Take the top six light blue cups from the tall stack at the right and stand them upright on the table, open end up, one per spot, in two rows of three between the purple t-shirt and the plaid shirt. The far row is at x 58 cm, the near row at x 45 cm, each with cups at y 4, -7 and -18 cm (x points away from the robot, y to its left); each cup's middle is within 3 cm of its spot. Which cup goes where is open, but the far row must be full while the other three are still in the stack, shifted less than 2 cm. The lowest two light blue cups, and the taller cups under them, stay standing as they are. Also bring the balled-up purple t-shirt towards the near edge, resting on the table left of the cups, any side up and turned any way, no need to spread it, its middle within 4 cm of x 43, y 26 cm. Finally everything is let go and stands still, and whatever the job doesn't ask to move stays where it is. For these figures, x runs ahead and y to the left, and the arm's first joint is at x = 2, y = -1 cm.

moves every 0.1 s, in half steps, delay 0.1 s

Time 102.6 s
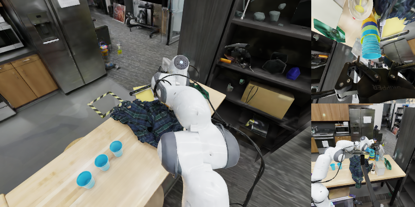C547 R530650456498573569400500498088e531596296

R500510522506500500500
R501506519506500500500
R501502519506500500500
R501502519
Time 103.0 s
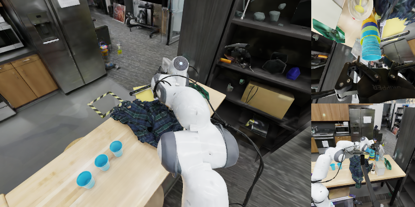C547 R529651457498573569400500497088e531596297

R500502517
R500504517
R500504513
R500500511
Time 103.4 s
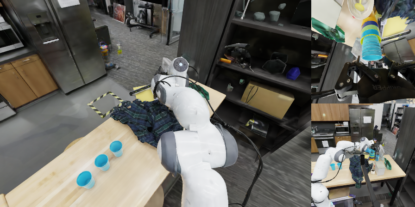C547 R530652458499571570400501497088e531597298

R499496509
R498494507
R500494504
hold
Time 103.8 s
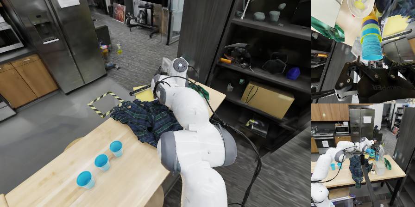C547 R529652459499571571400501497088e530598298

hold
hold
R501504497
hold
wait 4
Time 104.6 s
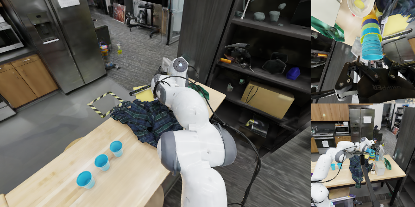C547 R530652459499570571400501497088e531598299

hold
hold
hold
R499498498500500500472
R499498498500500500472
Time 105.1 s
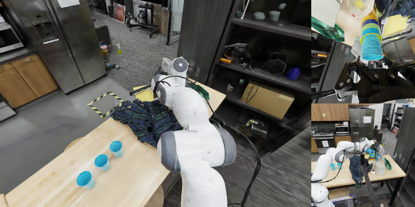C547 R530652459498571571400500497087e531598299

R499498498500500500474
R499498498500500500485
R499498498500500500486
R499498498500500500486
